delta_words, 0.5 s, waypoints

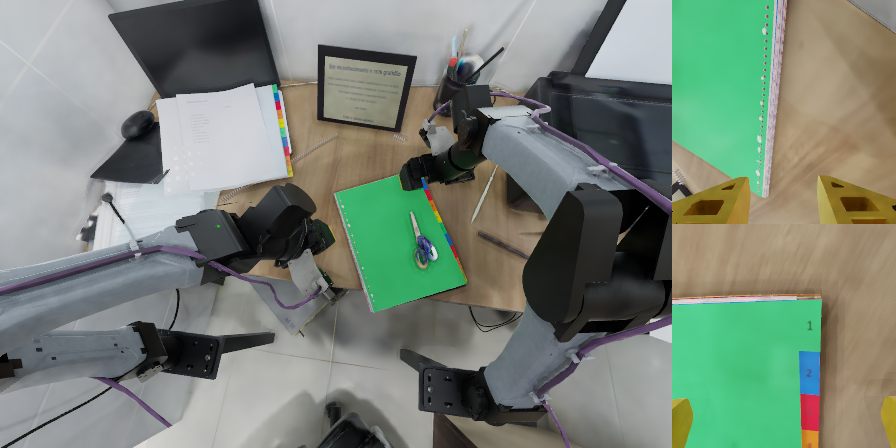R 180 578 319, -24 96 18, 95 19 24, 92. L -59 537 154, 47 86 21, -78 52 -35, 29. Camera 628, -5 94 35, 100 5 0

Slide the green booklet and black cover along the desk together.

R left 4 down 20 away 5 tipaway 1 tipleft 1 open 1 L left 1 tipaway 0 open 1
